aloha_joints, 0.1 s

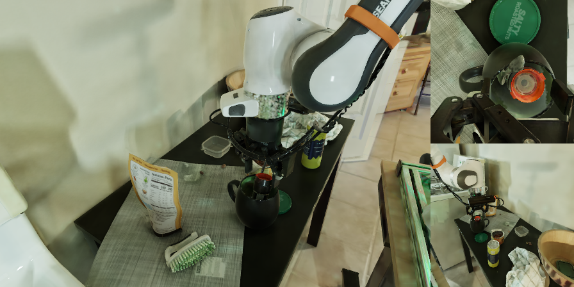R joints 14 -1 0 -150 1 150 -58, 420 103 126, -1 1 -100, -94 34 1, 71. Camera 297 578 537, 37 -75 -55, -91 -42 -4
[0.244, -0.012, -0.006, -2.617, 0.017, 2.611, -1.006, 0.81]

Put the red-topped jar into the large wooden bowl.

[0.247, -0.023, -0.002, -2.637, 0.012, 2.623, -0.975, 0.81]
